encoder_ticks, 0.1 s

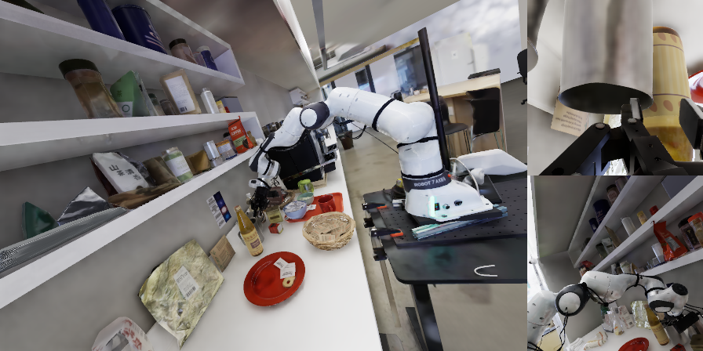R joints -23 53 7 -77 50 116 -119, 743 -61 150, 23 72 -65, -95 30 0, 36. Camera 237 763 547, 41 -89 -20, -88 -32 -36
1783,2650,2132,1177,2611,3373,691,36

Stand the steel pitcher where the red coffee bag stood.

1802,2667,2135,1196,2590,3378,705,36
